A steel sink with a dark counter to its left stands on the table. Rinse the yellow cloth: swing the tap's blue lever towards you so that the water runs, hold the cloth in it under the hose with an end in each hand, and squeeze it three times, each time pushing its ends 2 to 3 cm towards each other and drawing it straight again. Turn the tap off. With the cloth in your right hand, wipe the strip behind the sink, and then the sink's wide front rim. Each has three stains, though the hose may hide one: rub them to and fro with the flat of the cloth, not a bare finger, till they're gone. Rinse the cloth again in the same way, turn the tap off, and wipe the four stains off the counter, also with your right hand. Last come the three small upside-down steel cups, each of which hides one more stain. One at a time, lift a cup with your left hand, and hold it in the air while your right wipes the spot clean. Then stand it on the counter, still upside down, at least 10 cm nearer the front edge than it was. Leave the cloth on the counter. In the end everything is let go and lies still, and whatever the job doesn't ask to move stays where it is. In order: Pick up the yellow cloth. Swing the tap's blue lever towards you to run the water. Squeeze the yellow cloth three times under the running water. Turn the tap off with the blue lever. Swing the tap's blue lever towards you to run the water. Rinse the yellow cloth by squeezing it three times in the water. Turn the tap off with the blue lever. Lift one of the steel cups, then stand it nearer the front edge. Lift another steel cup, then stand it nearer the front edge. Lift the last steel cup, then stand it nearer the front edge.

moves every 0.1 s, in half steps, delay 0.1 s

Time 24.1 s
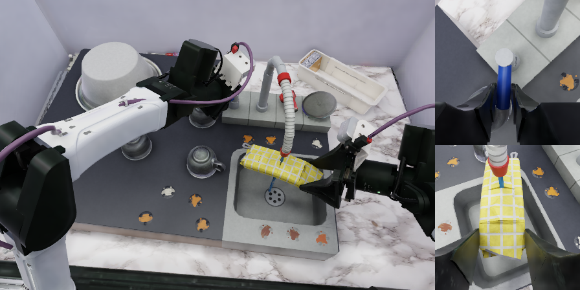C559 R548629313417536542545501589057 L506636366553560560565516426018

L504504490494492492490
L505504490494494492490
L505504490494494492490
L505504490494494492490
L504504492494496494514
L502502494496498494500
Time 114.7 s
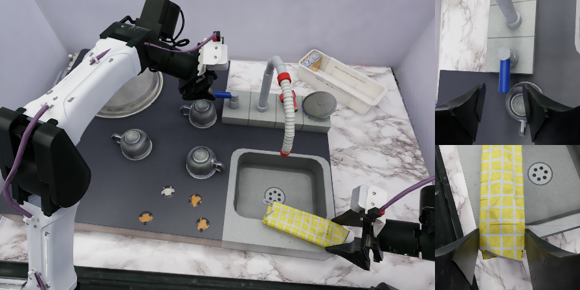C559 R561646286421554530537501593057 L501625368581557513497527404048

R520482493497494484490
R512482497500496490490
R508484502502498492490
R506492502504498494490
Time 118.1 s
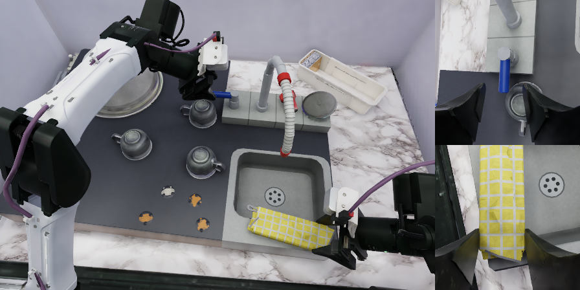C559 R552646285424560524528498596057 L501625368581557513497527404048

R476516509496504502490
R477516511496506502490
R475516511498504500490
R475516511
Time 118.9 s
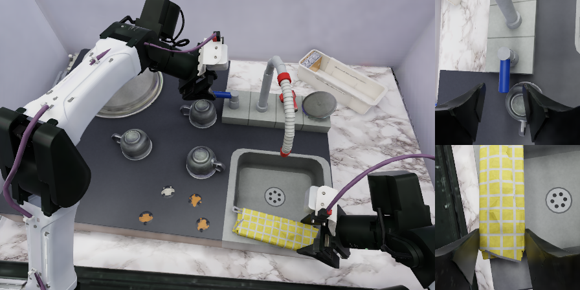C559 R544646285423561520525500597057 L501625368581557513497527404048

R471514515
R469514516
R469514518500504500490
R469514518
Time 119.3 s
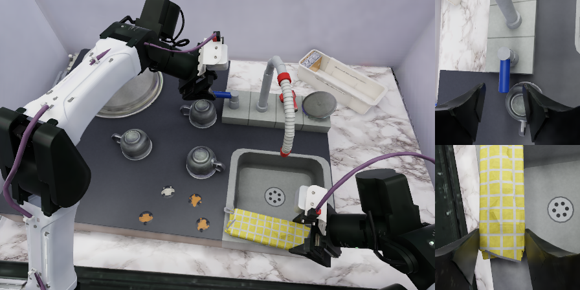C559 R540646285423560519523499597057 L501625368581557513497527404048

R473514519500506502490
R479510519502506502490
R489496517502508502490
R497482514500508502490
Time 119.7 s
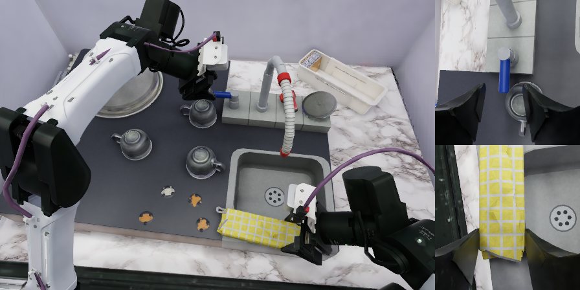C559 R536646286423561518522500598057 L501625368581557513497527404048

R505452514502506504490
R511422513502506506490
R523408525504502508490
R534414532504500510490
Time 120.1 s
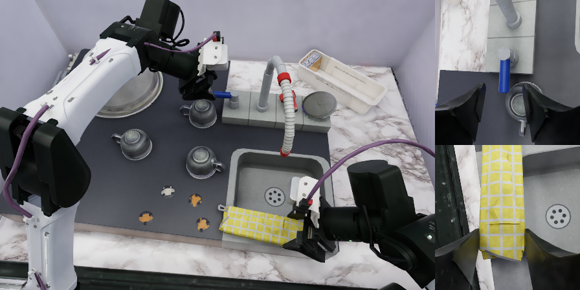C559 R537642287423561519524501597057 L501625368581557513497527404048

R544444540503492512490
R542472538501486512490
R531490528501484514490
R521490523505482514490
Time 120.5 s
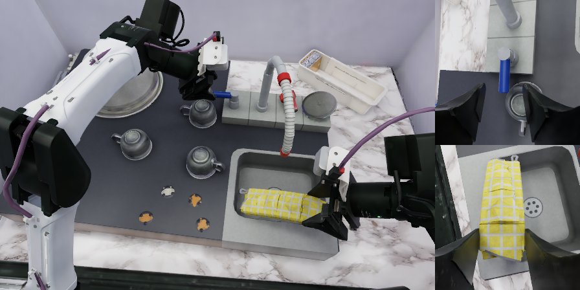C559 R545631295424560524530500595057 L501625368581557513497527404048

R513482521511482515490
R509480526511484515490
R507484526509488516490
R503486520509490514490
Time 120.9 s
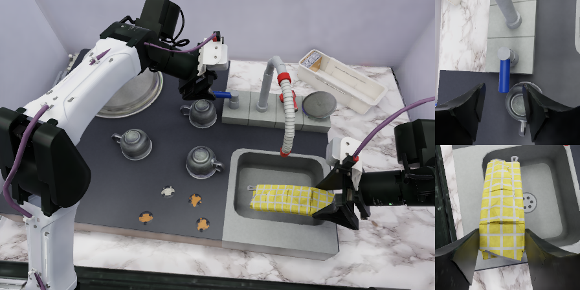C559 R551632299422559520526502596057 L501625368581557513497527404048

R499486516509492514490
R499486516507494512490
R499486516507494512490
R501486518505496512490
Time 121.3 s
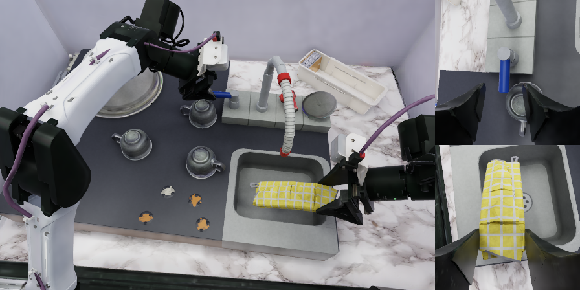C559 R553632302420557518523501597057 L501625368581557513497527404048

R503488520505496514490
R499488514505498514490
R495488510505498512490
R490488506505498512490
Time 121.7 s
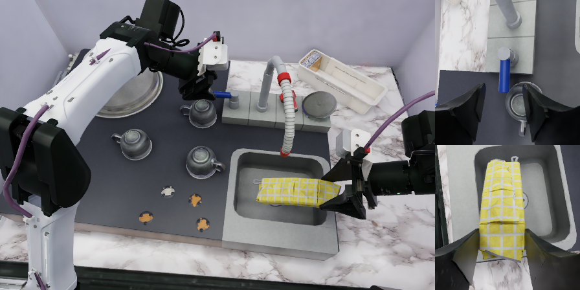C559 R555632304420557518522501597057 L501625368581557513497527404048

R488486505505498512490
R488486507505498512490
R488486507503498512490
R490488506502500510490
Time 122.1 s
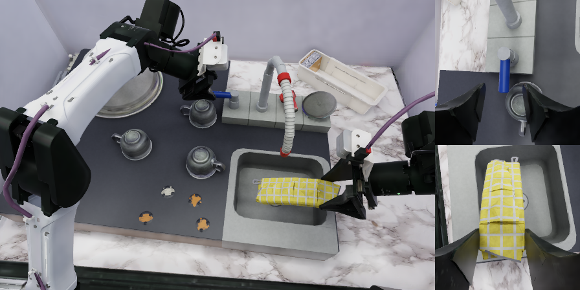C559 R554631304419556518521500598057 L501625368581557513497527404048

R494492504502500508490
R498498502
R500500502
hold
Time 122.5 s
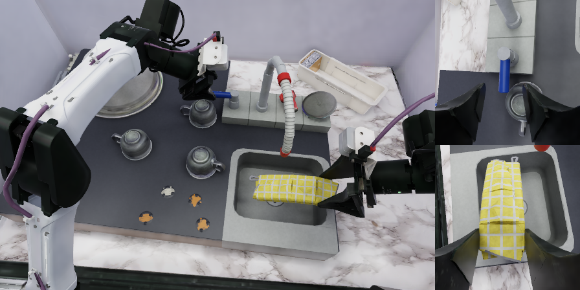C559 R553630304417552518521500598057 L501625368581557513497527404048

R500504500
R500504500
R500504500
R500504500
R500504500
R500504500
R500504498
R500504498
R502504498
R502504498
R502504498
R500504498
R500504498
R500504498
R502504498
R500504502500504500490 L502508504
R498504506500508502490 L504516506500498500500
R495504514502516508490 L511532511
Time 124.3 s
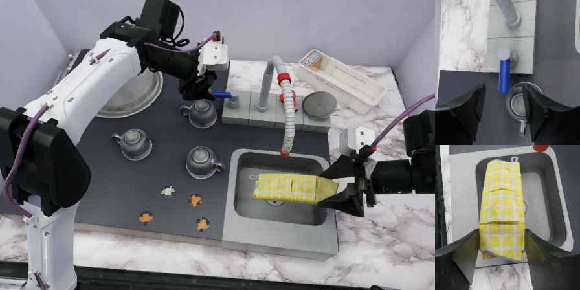C559 R553630304416552519522500598057 L501625368581557513497527404048

R493498522505522512490 L515550517500494500500
R489490531509528514490 L519562519498494502493
R486482539513530517490 L521568523498494502493
R484480541513528519490 L521558521500496502491
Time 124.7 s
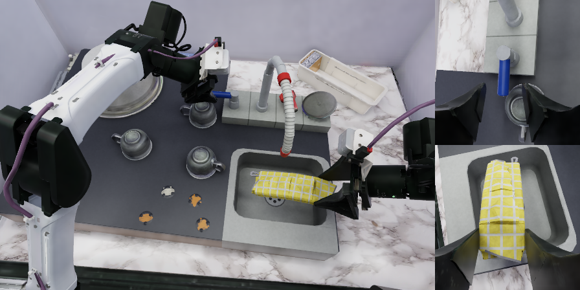C559 R553633306418550527532501595057 L502630369581557514498527404044

R482478541513526521490 L515556519
R482476541513522521490 L509546514
R482476539513520519490 L507536512
R478474533513512517490 L504530508
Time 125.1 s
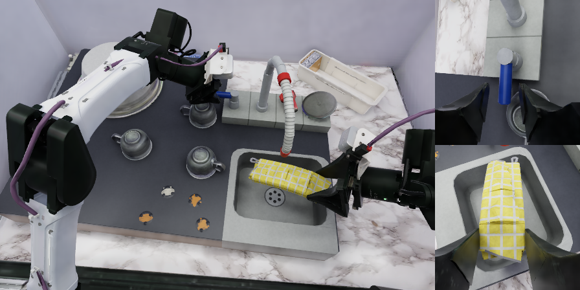C559 R552634310419543539544502590057 L504633371581556515498528404038

R473474527515506517490 L504532506496496502500
R475478521513500513490 L504532504494496502500
R477480515513494511490 L504532504494496502500
R483476513512494509490 L502528504496498504500
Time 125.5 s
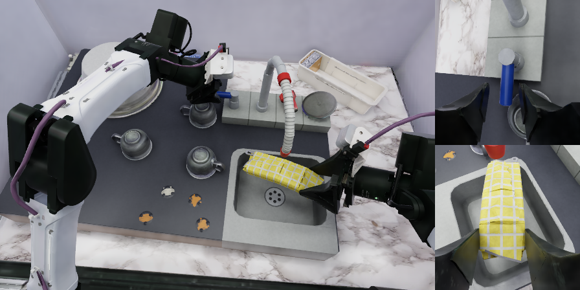C559 R549634312418538543548504588057 L504634372581556516499529404038

R487478511512494507490 L502520502
R490484506508496506490 L500510500498498502462
R492488504506498504490 L500500500500500500462
R494490504506498502490 L500496500500500500476
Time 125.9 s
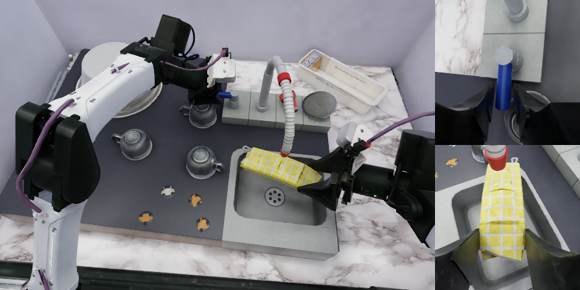C559 R548632313416534543546502589057 L504638372580558515499527404021

R494492504 L500496500502500500483
R496492504 L500494500502500500483
R498494502 L500494502502500500483
R498496500 L500496498500494498490
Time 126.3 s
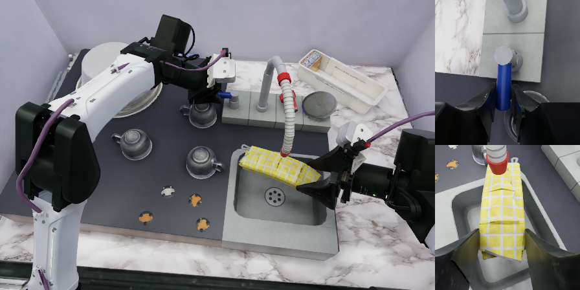C559 R547631313416532543545501589057 L504638372580558515499526404018

L500496498498490498490
L500496492496476498490
L499496488492462498490
L501496484486450499490
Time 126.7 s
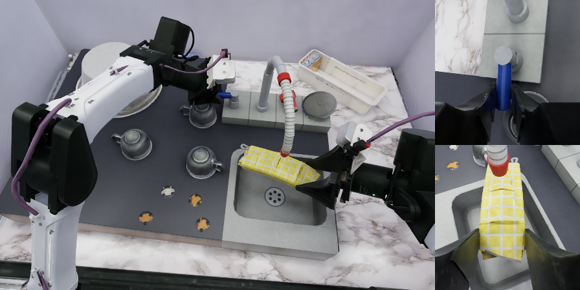C559 R547631313415532543545500589057 L504638372580557519503528404018

L501496480482442499490
L505496478480438497490
L505496476478434495490
L509496476478434491490
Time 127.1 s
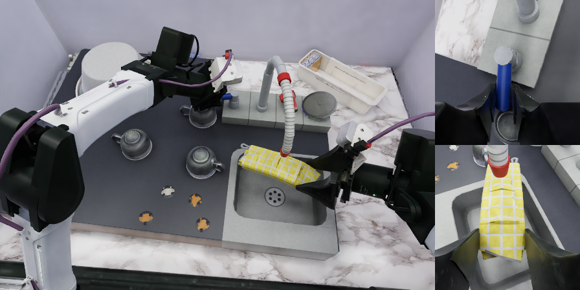C559 R547631313415532543545500589057 L504638370574558535524526407018

L511496475477436489490
L509496480481450489490
L511496479481452487490
L513496479483450487490
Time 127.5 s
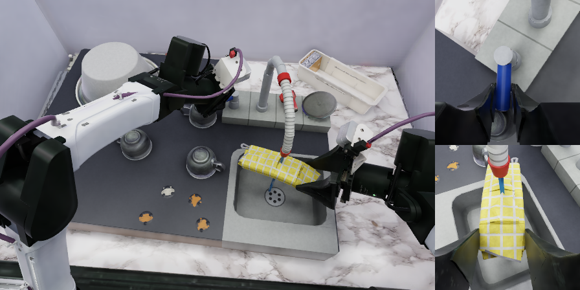C559 R547631313415532543545500589057 L505638368563559550548521415018

L513496481485460487490
L511496483487466489490
L511496485489472489490
L511496487491478488490
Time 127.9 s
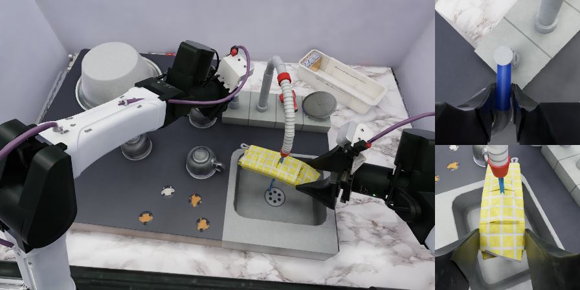C559 R547631313415532543545500589057 L506638367555560558561517423018

L509496488494484490490
L509496490494490490490
L509494490494492492490
L507494490496494492490
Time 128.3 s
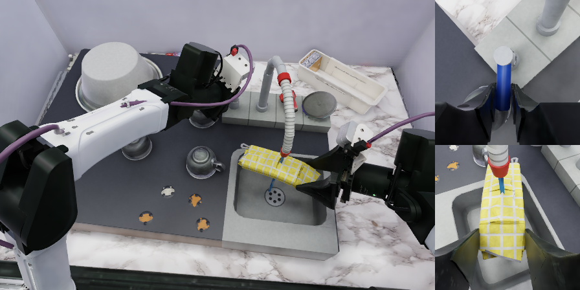C559 R547631313415532543545500589057 L506638366553560560566516426017

L507496490496494492490
L507494490496494492490
L507494490496494492490
L506496494496496492514
L504496496496498494500
L502496498496500494519
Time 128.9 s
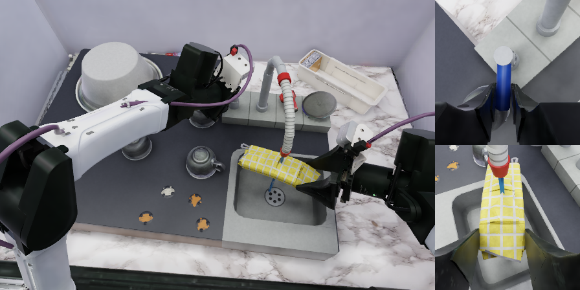C559 R547631313415532543545500589057 L506638366552560560567514427023

L500492502500504496508
L498480500500504496509
L496468496500504498505
L491442484500512496512
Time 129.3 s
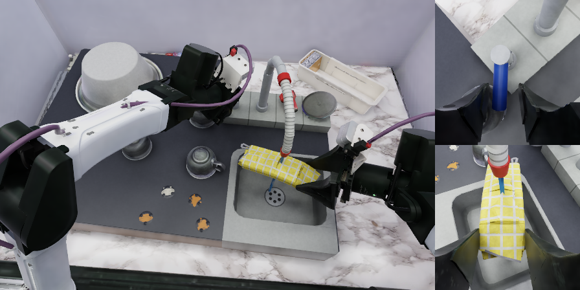C559 R547631313415532543545500589057 L507639365553561559567513427037

L485414475500518494509
L476390465502532490512
L466366466507544486506
L460360464511552481508
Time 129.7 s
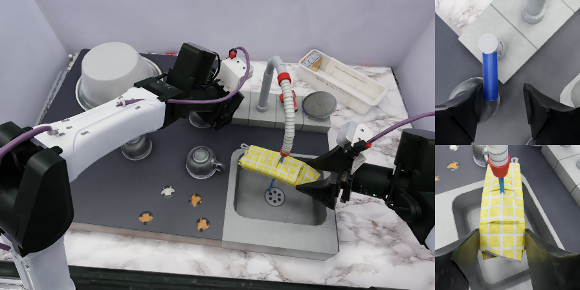C559 R547631313415532543545500589057 L505638361557565551561507421052

L462370460509560480505
L471392449507566482508
L479406441503568482505
L489418432503570482508
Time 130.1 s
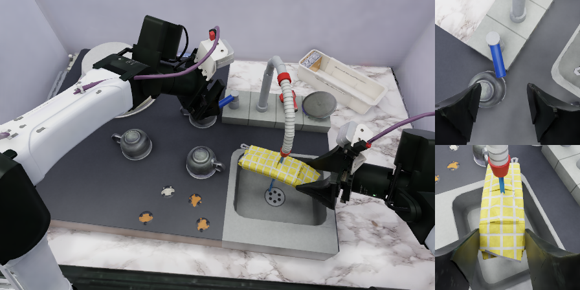C559 R547631313415532543545500589057 L499625358572559537543503410061

L496426426503570480505
L508444423501570480509
L518462421499570480506
L530486422495570480509
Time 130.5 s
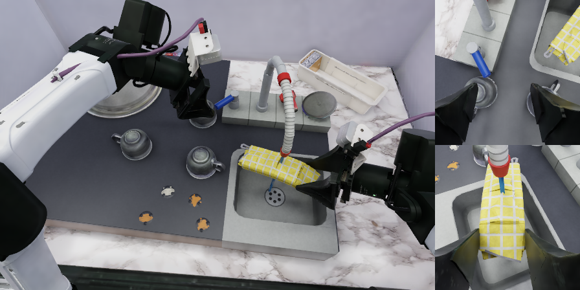C559 R547631313415532543545500589057 L498617351582554517520502402068

L538502420493568480505
L550510415493566480509
L556510413493564478506
L548496426495552480500
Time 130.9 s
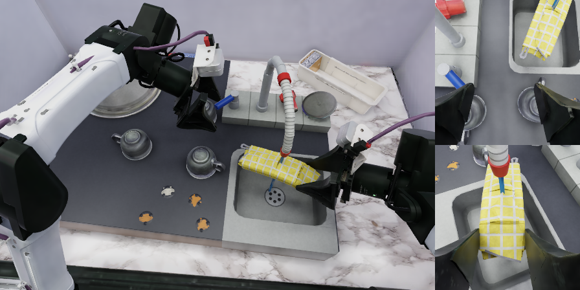C559 R547631313415532543545500589057 L504620343586549489488498401080

L541496434495544480505
L529496446495534482500
L526496453497530482500
L524496459495526482500
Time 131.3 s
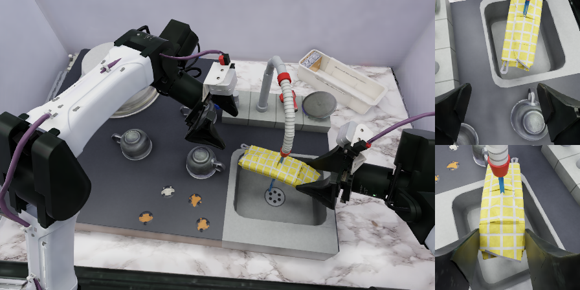C559 R547631313415532543545500589057 L510625336584546471469497405086

L522492463495522484500
L516488469495516484500
L513484475497512486500
L511484477495510486500
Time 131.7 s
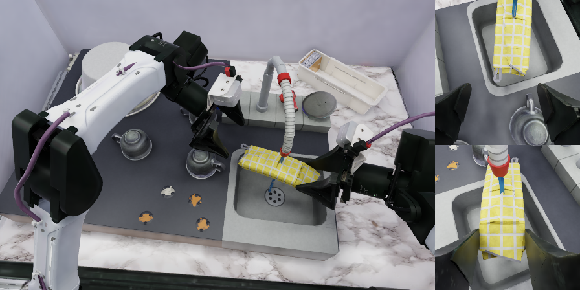C559 R547631313416532543545500589057 L513628333582544464461498408086

L509490478495510486500
L509496476493510488500
L509500476491510488500
L507498478492508490500
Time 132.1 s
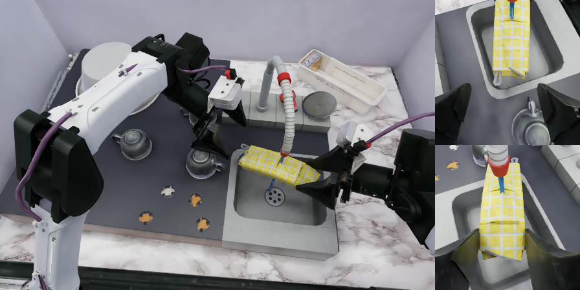C559 R547631313416532543545500589057 L514629332582543462458500409086

L505494480490506491500
L503488480490506491500
L503484482492504490500
L503484482490504491500
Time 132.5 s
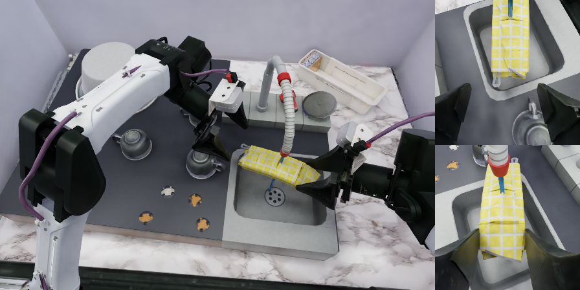C559 R547631313416532543545500589057 L514630332582543461457500410086

L503482482492504490500
L501484484492504492500
L501488488494504494500
L500492492
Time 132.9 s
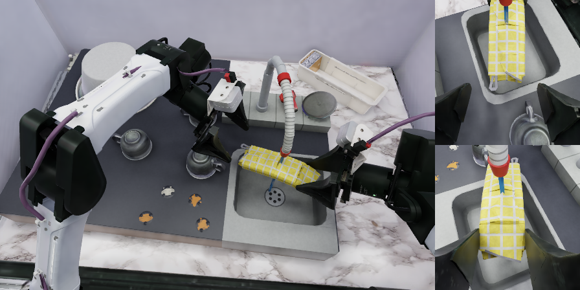C559 R547631313416532543545500589057 L514629330582540459456498410086

L500494500
L500494504
L500494506
L500498504
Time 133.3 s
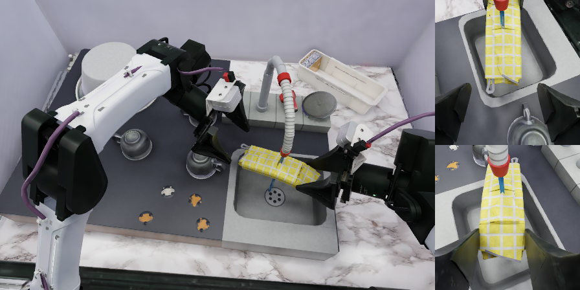C559 R547631313416532543545500589057 L515628329582538457455498411086

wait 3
L502506500
L506510498
L518518493
L527526487
L535532482
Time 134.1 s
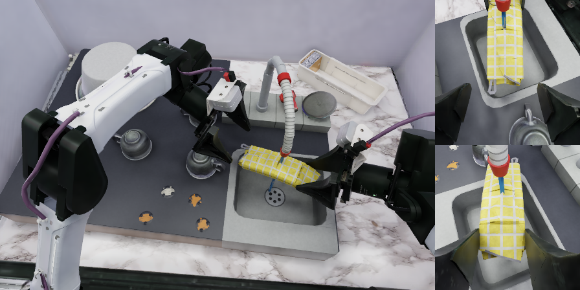C559 R547631313416532543545500589057 L515630329582537457455498411086

L539526482
L538516490508498498500
L532508494510498498500
L526496499512496495494
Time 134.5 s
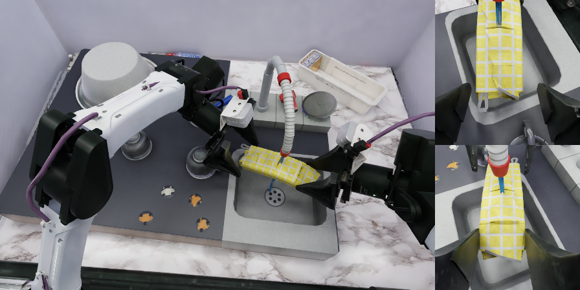C559 R547631313416532543545500589057 L521638325581537454453493412086

L520490501512496495494
L512484501512496497500
L506476506512496497500
L504472504512498497500
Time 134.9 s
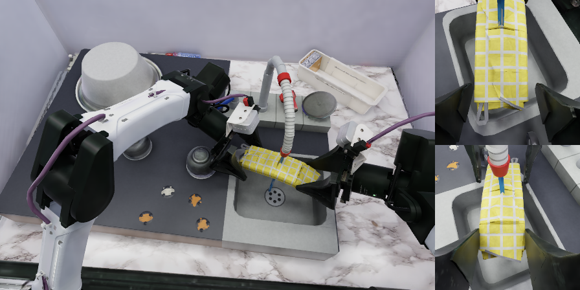C559 R547631313416532543545500589057 L523641325581537455454493412081

L500472502510498498500
L500474502510498500500
L500474502510498500500
L500476500510498500500
